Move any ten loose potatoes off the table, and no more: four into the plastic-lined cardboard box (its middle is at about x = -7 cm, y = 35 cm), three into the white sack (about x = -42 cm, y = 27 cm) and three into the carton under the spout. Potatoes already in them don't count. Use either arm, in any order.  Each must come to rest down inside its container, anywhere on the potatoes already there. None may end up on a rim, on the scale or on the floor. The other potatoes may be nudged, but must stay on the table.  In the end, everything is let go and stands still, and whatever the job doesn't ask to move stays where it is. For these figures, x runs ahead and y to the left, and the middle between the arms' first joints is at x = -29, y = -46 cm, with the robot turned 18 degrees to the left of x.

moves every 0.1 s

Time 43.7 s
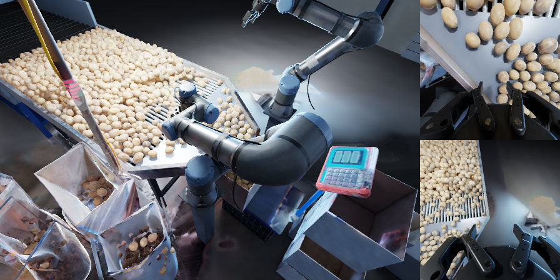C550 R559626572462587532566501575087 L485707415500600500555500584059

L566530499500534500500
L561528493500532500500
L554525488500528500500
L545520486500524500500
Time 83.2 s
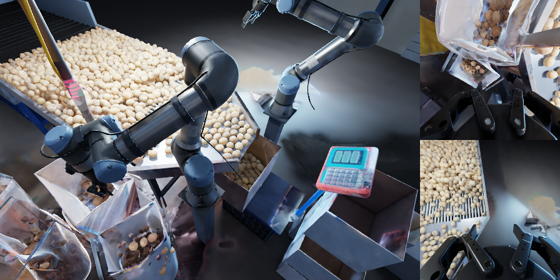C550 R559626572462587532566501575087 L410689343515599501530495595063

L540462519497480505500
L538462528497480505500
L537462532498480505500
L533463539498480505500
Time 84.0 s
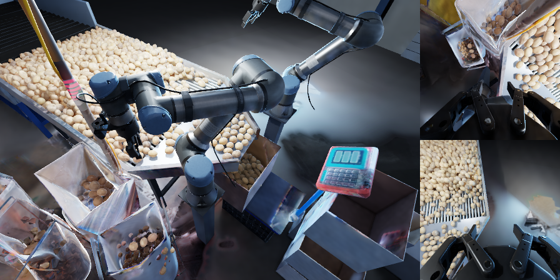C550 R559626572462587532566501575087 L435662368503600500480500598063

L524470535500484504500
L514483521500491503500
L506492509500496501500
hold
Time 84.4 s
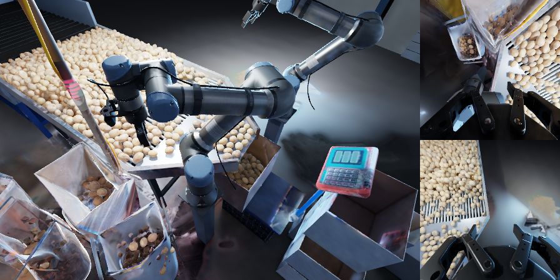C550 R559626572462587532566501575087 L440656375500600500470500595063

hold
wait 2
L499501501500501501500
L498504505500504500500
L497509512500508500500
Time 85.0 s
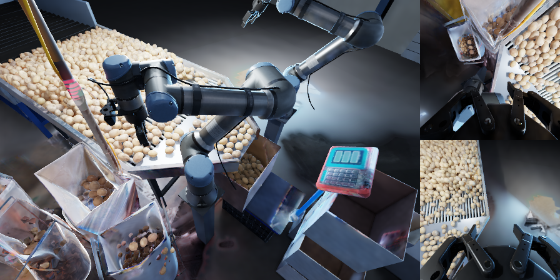C550 R559626572462587532566501575087 L439657376500600500472500596063

L497515519500511500500
L497521526500515500500
L499526533500518500500
L502530540500521499500
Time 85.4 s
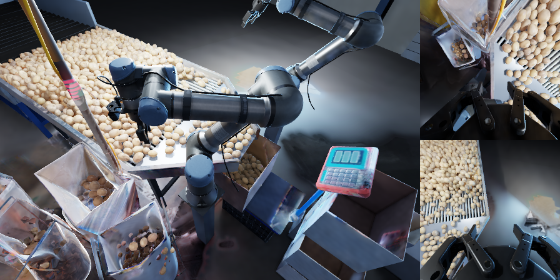C550 R559626572462587532566501575087 L439664386500600500492500600063

L508533545500523500500
L514536550500526500500
L523539553500528500500
L532542555500529499500
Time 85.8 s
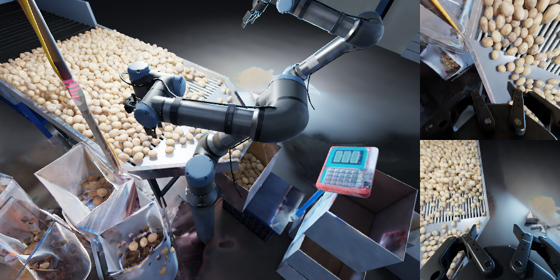C550 R559626572462587532566501575087 L445677404500600500525500597063

L541544553500530499500
L550545550500530500500
L559545545500530500500
L566544538500530500500
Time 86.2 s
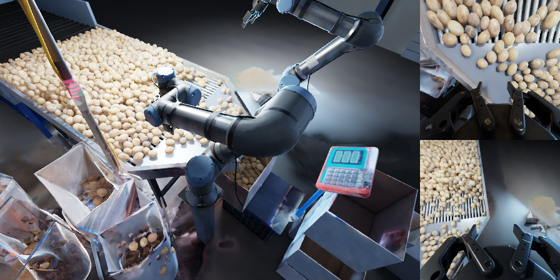C550 R559626572462587532566501575087 L464693422500600500560500580063

L570543529500529500500
L572541519500529500500
L571538510499527500500
L568535502499525500500
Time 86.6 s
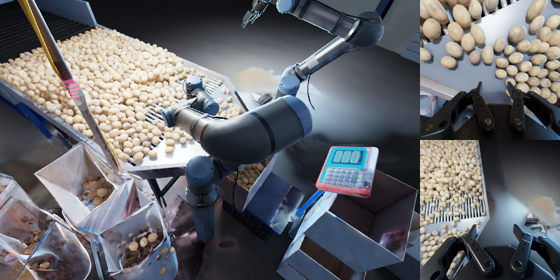C550 R559626572462587532566501575087 L490708428500600500584500554063

L563532495500523500500
L556528490500521500500
L547523488500518499500
L537518488499514500500
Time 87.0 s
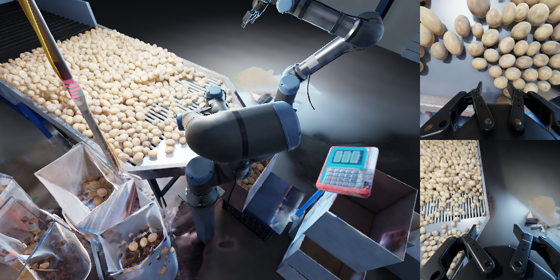C550 R559626572462587532566501575087 L510717425500600500595500531063

L527514489500510500500
L517509492500506500500
L507504496
L502501499
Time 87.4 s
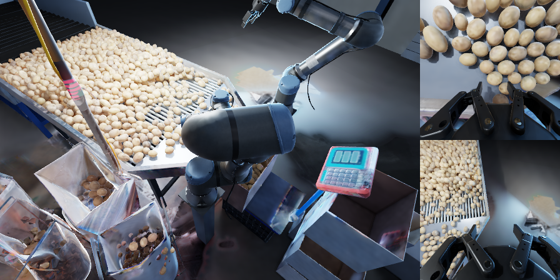C550 R559626572462587532566501575087 L515720422500600500597500524063

hold
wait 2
L501506499
L501512499
L501516499
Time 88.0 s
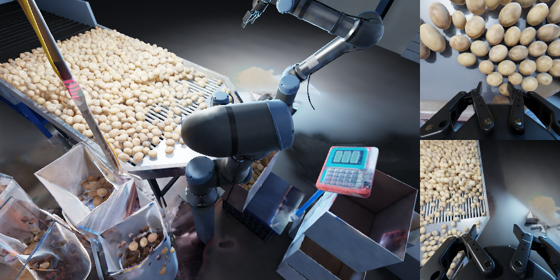C550 R559626572462587532566501575087 L515723422500600500597500524063

L501516500
L501515500
L501515499
L501515499
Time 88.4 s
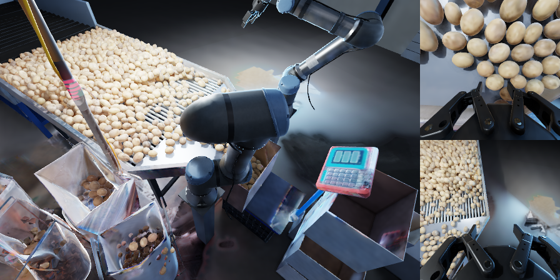C550 R559626572462587532566501575087 L516728422500600500597500524063

L501516499
L500512500
L500508499
L500503500
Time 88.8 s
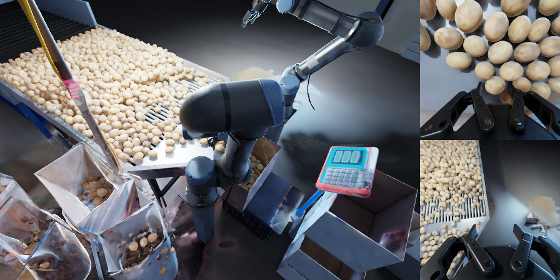C550 R559626572462587532566501575087 L516732422500600500597500524063

hold
L500500500500500500460
L500499500500500500460
L500498500500500500460
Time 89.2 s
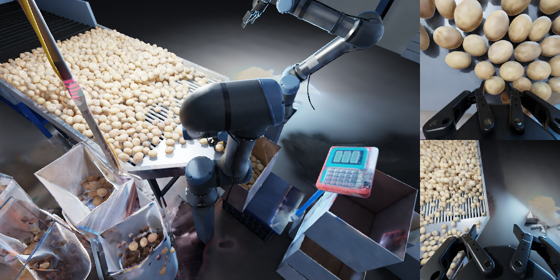C550 R559626572462587532566501575087 L516732422500600500597500524051

L500498500500500500460
L500497501500500500460
L500497501500500500460
L500483501
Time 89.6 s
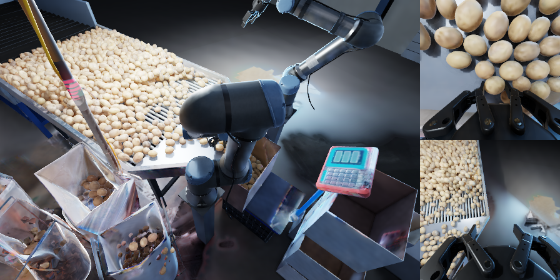C550 R559626572462587532566501575087 L516731422500600500597500524051

L500470500
L490455497501496500490
L480451492500491501490
L466452486501486501490
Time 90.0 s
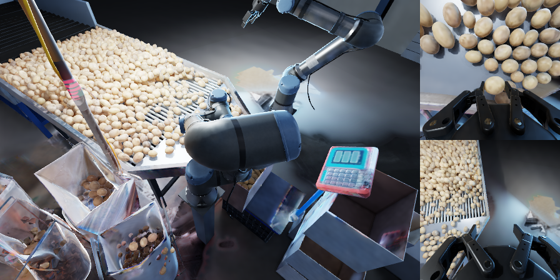C550 R559626572462587532566501575087 L511716420500600500595500530051

L460457483500483501490
L455463480501481500490
L454464480500480500490
L453465479501480501490
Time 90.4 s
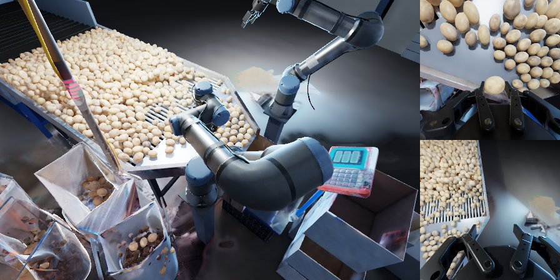C550 R559626572462587532566501575087 L495702413500600500585500552051

L453465479501480501490
L454465479501480501490
L454465479500479500490
L454465479500479500490
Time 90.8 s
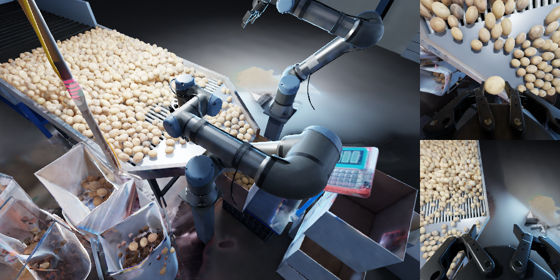C550 R559626572462587532566501575087 L478689406499600500569500573051

L454465478500480501490
L456465477501480501490
L458465475501480501490
L460465472501480500490
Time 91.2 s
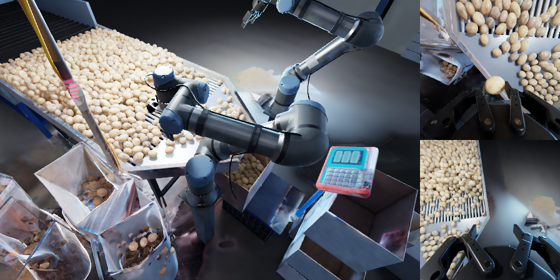C550 R559626572462587532566501575087 L462677397498600501548500588051

L463465470500480500490
L466466468500480500490
L468466466500480500490
L471466463501480501490
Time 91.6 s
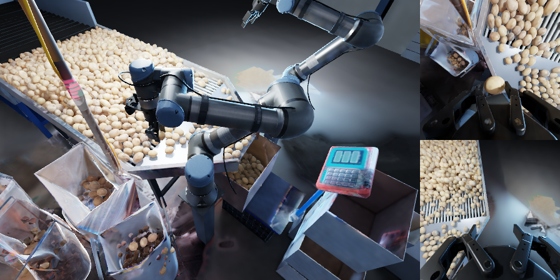C550 R559626572462587532566501575087 L449664385498600501524500597051

L473466461501480500490
L476466458501480500490
L477465456500480500490
L481469459500482501490
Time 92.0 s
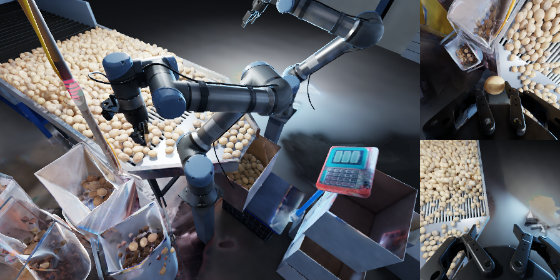C550 R559626572462587532566501575087 L440651370497600501498499600051

L484472463500484500490
L492484479501491500490
L496493491500496500490
hold
